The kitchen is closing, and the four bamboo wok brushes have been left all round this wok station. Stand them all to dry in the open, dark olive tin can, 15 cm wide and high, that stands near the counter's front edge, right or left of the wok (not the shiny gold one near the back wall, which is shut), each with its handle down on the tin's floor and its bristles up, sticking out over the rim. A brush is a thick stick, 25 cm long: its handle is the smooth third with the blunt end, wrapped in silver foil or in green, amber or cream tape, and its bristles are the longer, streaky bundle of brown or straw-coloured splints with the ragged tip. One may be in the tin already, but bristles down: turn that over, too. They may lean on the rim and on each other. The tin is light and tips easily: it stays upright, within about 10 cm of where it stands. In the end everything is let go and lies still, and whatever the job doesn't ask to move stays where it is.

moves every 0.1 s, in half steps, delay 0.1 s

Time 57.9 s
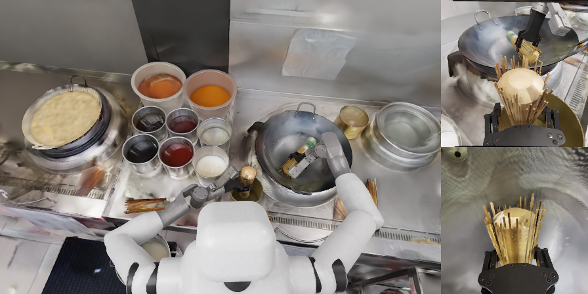C557 R593790414477594524429467562054e615711321 L529777388580534549552498415071e411739310

R500440504 L450482474499498502500
R500432500502500504490 L446480478500502504500
R487424499506506510490 L439478486501506507500
R472426496507512516490 L437480490501506510500e457468474
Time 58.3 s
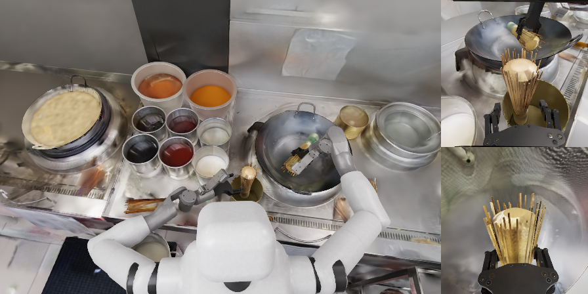C557 R592779413475594524430466562054e618708319 L518773383580536548551499414071e401734304

R468432496506512517490 L438478495503506511500e464470475
R465440492505512519490 L437484494502508513500
R459440491505514524490 L430488495501508514500
R462446490504512521490 L434490499501506514500
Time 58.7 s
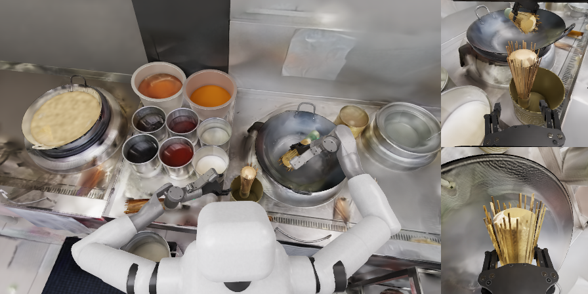C557 R585766411465589530442454567054e622705314 L506770381580543543546504411071e394726300

R462448490503512520490 L432494498501506514500
R453446490503514523490 L429498496500508516500
R458450490503512520490e517482478 L432500498500508516500
R459450488502512522490e516482479 L434504499500506516500
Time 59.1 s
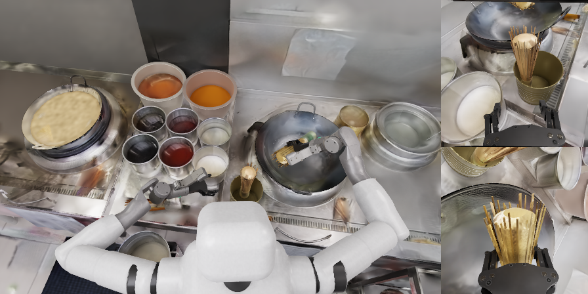C557 R576756409455582535457445572054e626704309 L492769379577551538540508409071e388718296

R457448487501514523490 L428510498499506518500
R459452488500512521490 L431510500497506517500
R459452488501510519490 L431514500497504517500e491484483
R454446488502512522490 L429518496496504519500e491486483
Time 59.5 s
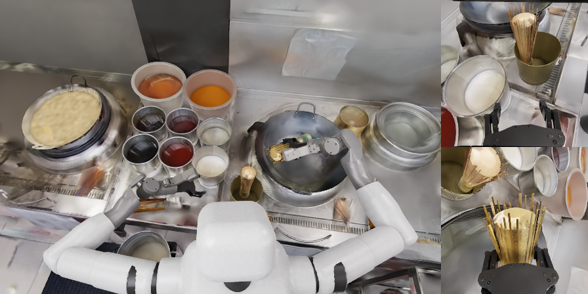C557 R568746406446574539473440576054e628701305 L479771378572561533533512406071e384711293

R454446488500512521490 L430520495495504518500
R461454487499510518490 L430520497496504519500
R465458489500510516490 L428522498496504519500
R471462490501510514490 L431524496495506518500
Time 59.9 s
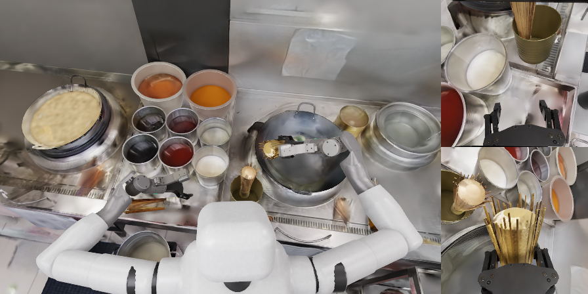C557 R559737404440567544489439578054e630700302 L465775377565571528528513405071e383708291

R478472494500506512490 L437522497496504516500
R486480497501504507490 L441518499496502516500
R492488498 L436520496495504518500
R497492498 L430522495495504518500
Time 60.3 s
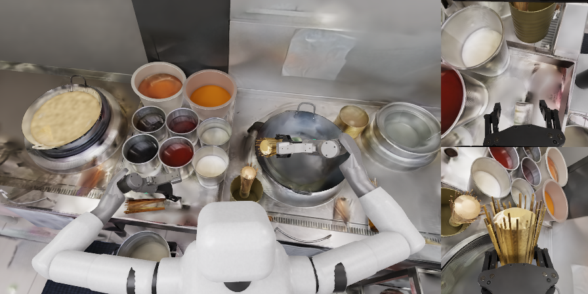C557 R555733403437563546496439579054e630700300 L452780376557579523522512403071e382706290

R500494500 L427524495495504518500
R499492502 L451516497496502511500
R499492502 L452516496495502513500
R499494502 L438522492493504517500
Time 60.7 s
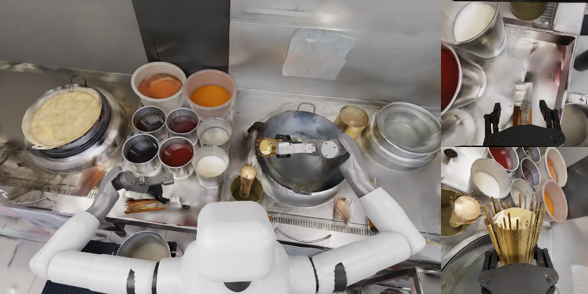C557 R555732403437562546497438579054e630700300 L440784375548586519518511402071e381704290

L430524495492504518500
L451516497496502511500
L455514498496502511500
L438520492493504517500
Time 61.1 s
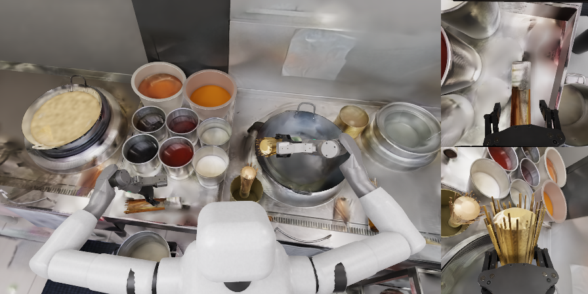C557 R555732403437562547497438578054e630700300 L429788373539591513514508401071e382704290

L431524493492504518500
L455516495496502511500
L457518494494502510500
L447522493492504514500
